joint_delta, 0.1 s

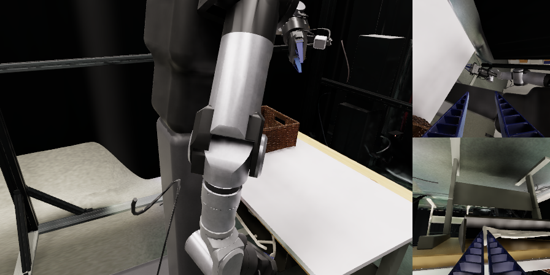R joints 10 -20 54 -30 -39 -55 83, 104 -227 -65, 73 21 -65, -29 96 -2, 8. L joints -78 41 -45 -32 125 106 111, 411 91 403, -34 -79 -51, -36 -39 85, 44. Camera -300 -676 594, 37 82 -43, 91 -41 0

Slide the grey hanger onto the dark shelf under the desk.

R487507496513497502503492 L500500500500500500500501
